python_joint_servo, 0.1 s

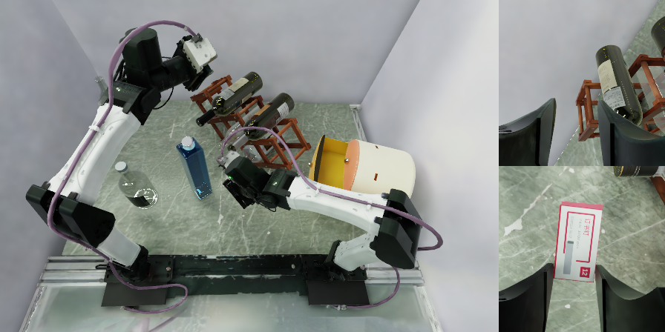R joints 60 85 63 -33 15 8, 211 -18 137, 51 34 -79, 69 -71 13, 38. L joints -21 93 103 -19 23 39, 447 90 430, 71 -69 -14, -63 -54 -57, 40. Camera -126 -3 854, 52 -4 -85, -1 -100 4
right.servo_j([1.051, 1.486, 1.094, -0.573, 0.268, 0.140])
right.gripper.move(0.038)
left.servo_j([-0.368, 1.628, 1.805, -0.339, 0.403, 0.674])
left.gripper.move(0.040)

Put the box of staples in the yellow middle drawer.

right.servo_j([0.943, 1.377, 1.121, -0.679, 0.175, -0.039])
right.gripper.move(0.018)
